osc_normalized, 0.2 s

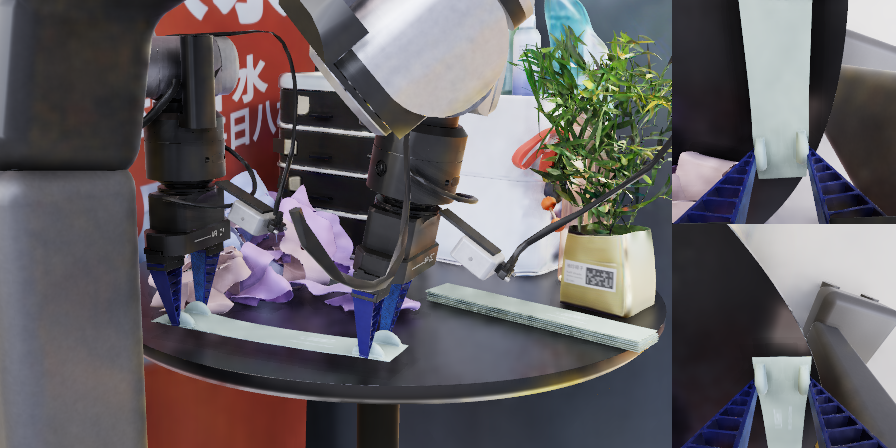R 202 -222 35, -4 12 -99, -95 -31 1, 48. L 130 2 34, 1 -5 -100, -95 -32 1, 48. Camera -421 -762 329, 71 68 -20, 69 -72 0

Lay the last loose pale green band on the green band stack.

[0.002, 0.000, 0.006, 0.001, -0.003, 0.004, 0.31, -0.003, -0.002, 0.004, 0.000, 0.000, 0.000, 0.31]
